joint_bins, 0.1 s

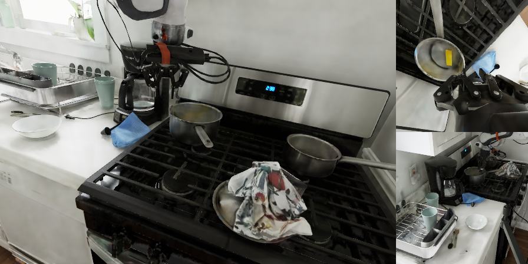R joints 1 18 -20 -96 20 120 -70, 660 -162 198, 17 14 -98, -69 73 -1, 45. Camera 134 -545 408, 80 38 -46, 47 -87 11

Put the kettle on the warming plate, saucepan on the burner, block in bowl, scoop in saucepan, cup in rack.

127 130 128 130 128 127 124 131
